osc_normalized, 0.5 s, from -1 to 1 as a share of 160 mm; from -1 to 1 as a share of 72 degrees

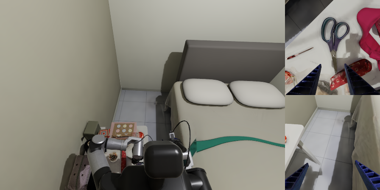R 430 -204 98, 79 15 -60, 17 -98 -3, 103. L 255 82 105, 0 0 -100, -79 62 -1, 53. Camera -112 68 1260, 69 -4 -72, -5 -100 1

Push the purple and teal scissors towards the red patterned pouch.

done
